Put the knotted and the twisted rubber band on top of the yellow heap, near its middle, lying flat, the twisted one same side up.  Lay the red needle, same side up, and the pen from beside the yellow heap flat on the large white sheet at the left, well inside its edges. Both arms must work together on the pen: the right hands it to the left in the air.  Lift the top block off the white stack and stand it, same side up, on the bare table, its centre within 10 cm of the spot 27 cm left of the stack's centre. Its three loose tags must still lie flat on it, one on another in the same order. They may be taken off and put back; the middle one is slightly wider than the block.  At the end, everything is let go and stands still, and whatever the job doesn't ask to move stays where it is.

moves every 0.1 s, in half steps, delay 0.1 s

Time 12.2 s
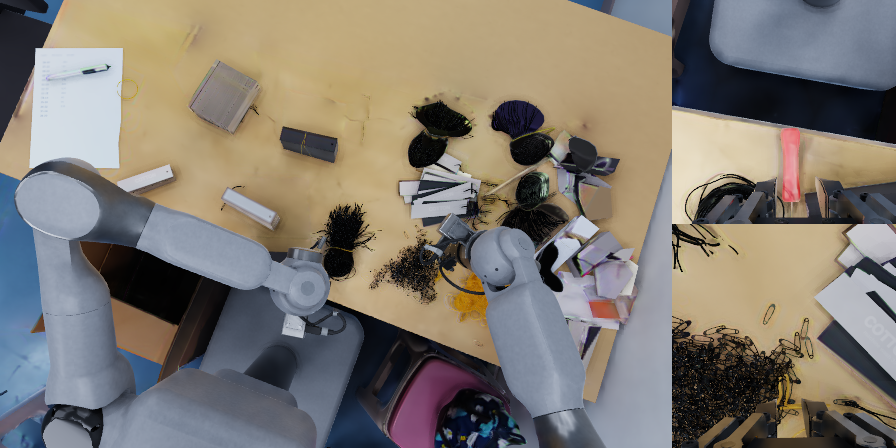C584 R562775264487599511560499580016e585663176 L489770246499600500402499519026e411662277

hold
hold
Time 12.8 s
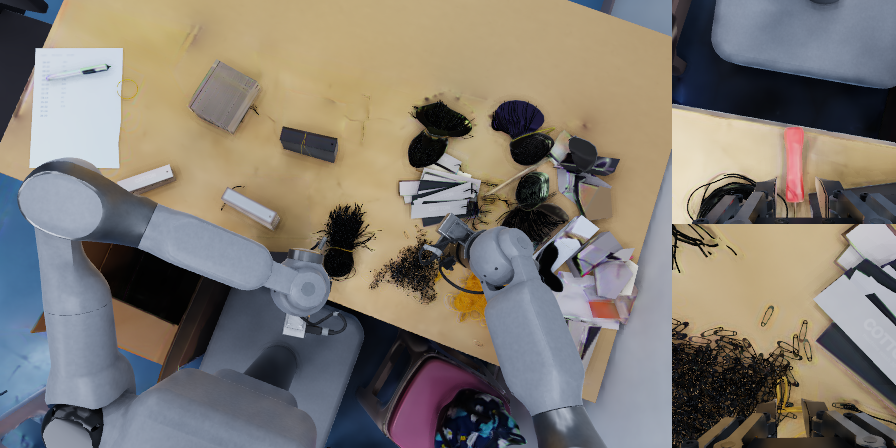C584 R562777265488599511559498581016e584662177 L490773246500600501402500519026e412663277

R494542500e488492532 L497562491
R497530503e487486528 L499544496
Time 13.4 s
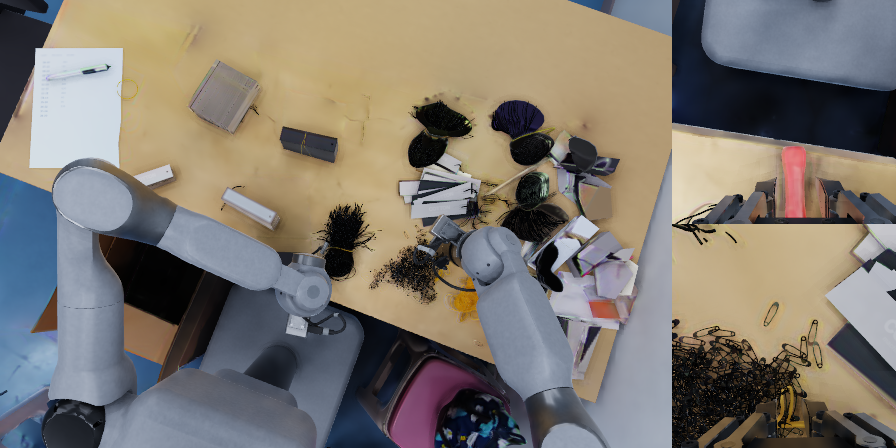C584 R561786265487599511558499582016e583662183 L489785245498600501402498520026e416670279

R499504498e491486510 L501504497
R504504494 L499504498
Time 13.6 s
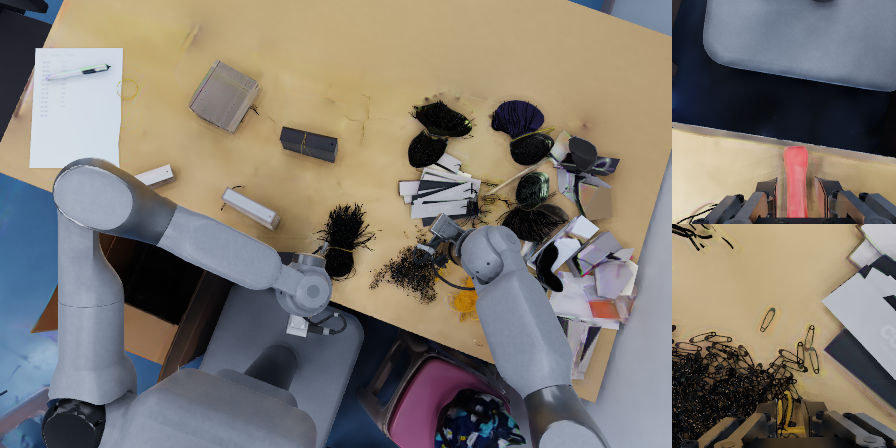C584 R561786266487598511558498582016e582661184 L489785245499600501402499520025e416671279

R502504495 L499504498
R502504495 L499504498
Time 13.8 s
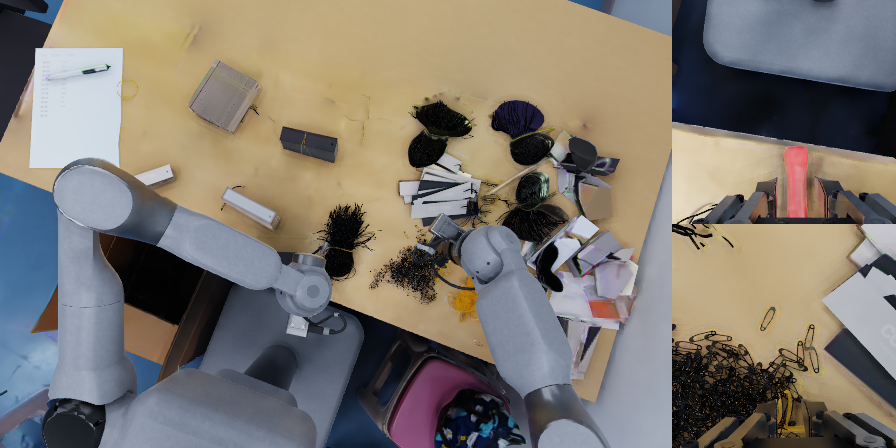C584 R561786266487599511557498582016e582661184 L489785245499600501402499520025e416671279

R502504495 L499504498
R502504495 L499504498
R500504496 L499504498
R500504496 L499504498
R500504496 L499504498
R500504496 L499504498
R500504496 L499504498
R500504496 L499504498
R500504496499500498484 L499504498498500501475
R500504496499500498484 L499504498498500501475
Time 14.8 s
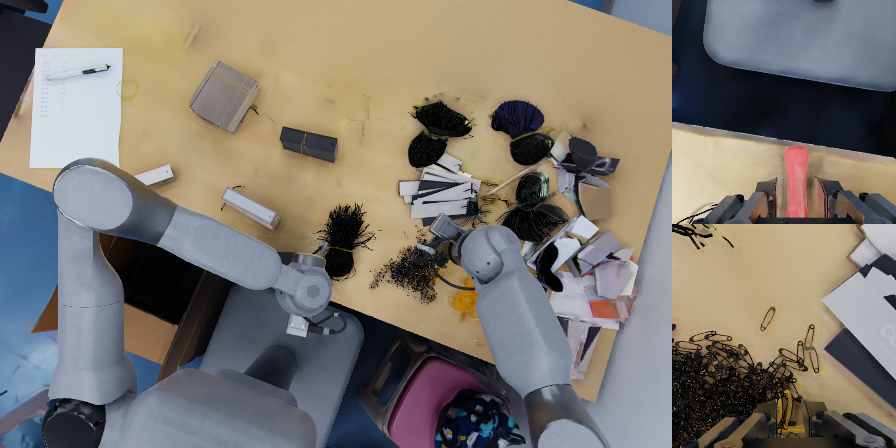C584 R561786266487599511558498582012e582661184 L490785245499600501402499520021e416671279

R500502496500498500491 L497502499498500501485
R499502496500498500493 L498502501500500500486
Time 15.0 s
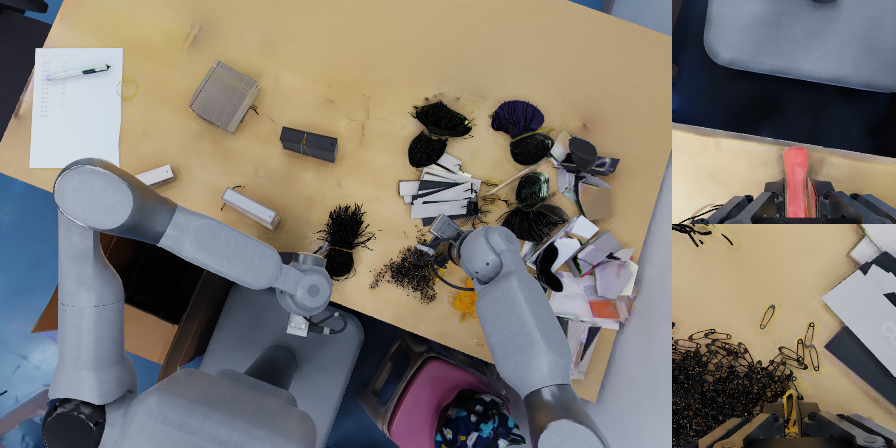C584 R561786266488599511557498582007e582661184 L490785245499600500402499520015e416672279

R499502496498500501493 L498502501500500500486
R499502498498500501493 L498502501500500500486
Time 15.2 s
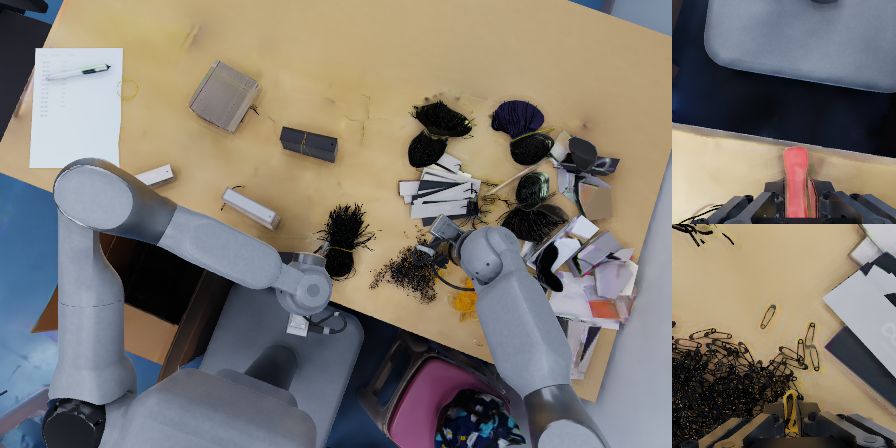C584 R561786266487599511557498582007e582661184 L490785245499600500402499520015e416672279

hold
hold
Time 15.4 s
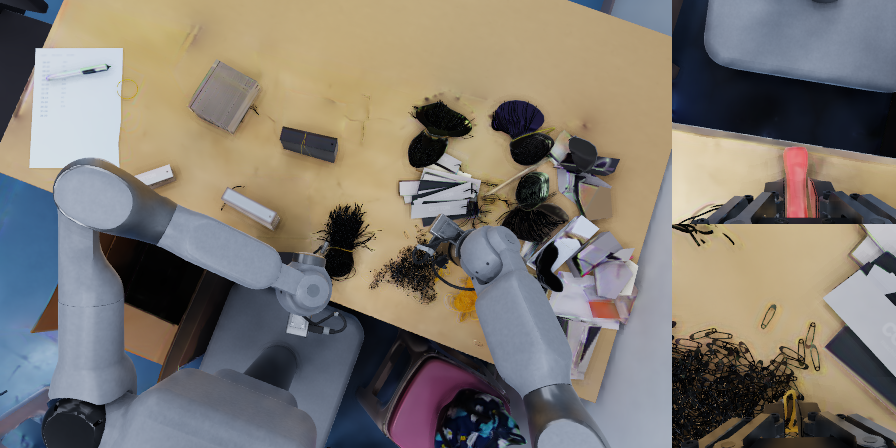C584 R561786266487599511557498582007e582660184 L490785245499600500402499520015e416672279

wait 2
R499478498 L500472500
R499454498 L500442500
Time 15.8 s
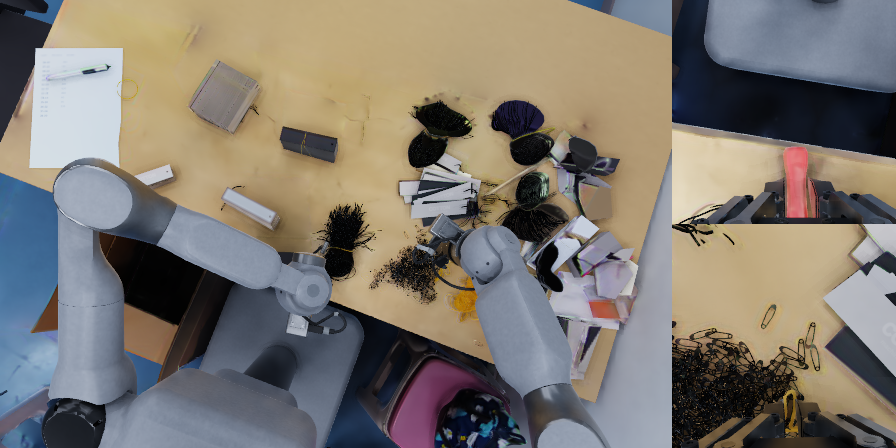C584 R561786265487599510557499582007e581660184 L489784245498600500402498520015e416671279

R511440500 L507406502
R520440497 L507392502
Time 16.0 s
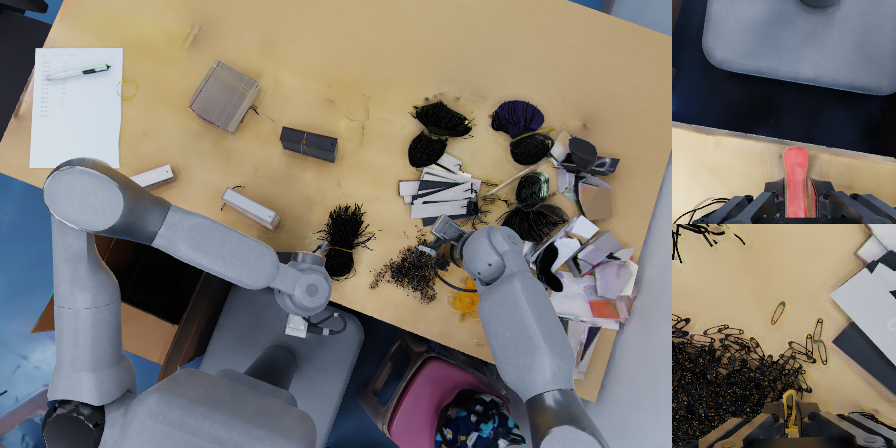C584 R561781264487599509557500582007e581658182 L489778244498600500402498520015e414668278

R545464471e498472454 L495392515501494497490
R562482455e502480444 L482398526501486497490e446428469
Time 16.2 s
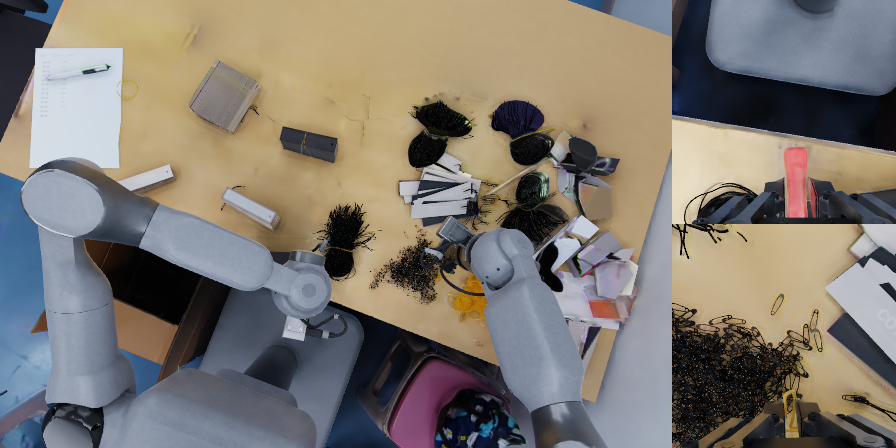C584 R564777261487599509557500582007e581656178 L488768245497600499402498519015e410663277

R575494444 L447436558501466497490e412442469
R574494447 L418470588504450499490
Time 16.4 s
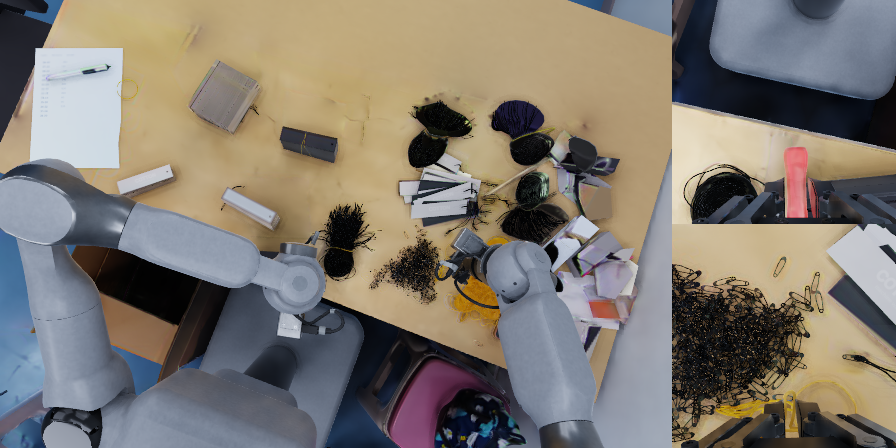C584 R571777255487599509557500582007e582655172 L485759248498600499401498511015e403658274

R574492447 L397492596502442499490
R577492448 L396494594500442500490
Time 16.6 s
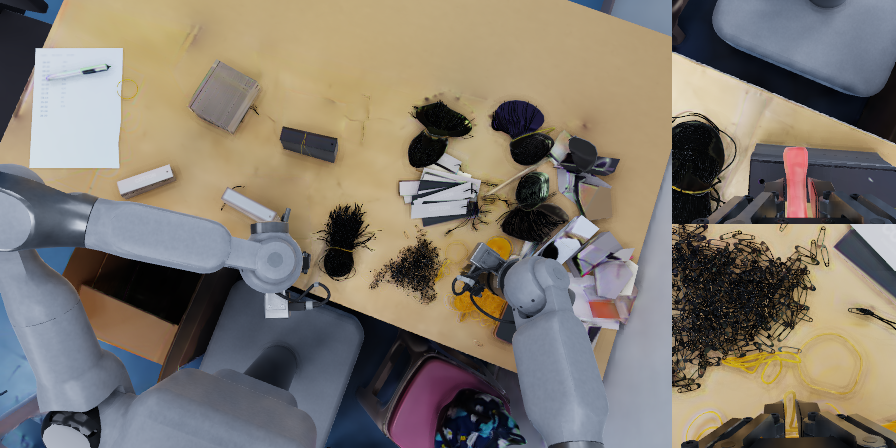C584 R578777249487599509557500582007e583656166 L476757257499600500400499492015e392656272

R560506465 L394496593500442500490e390494456
R542520480 L395496595500442500490e400490450
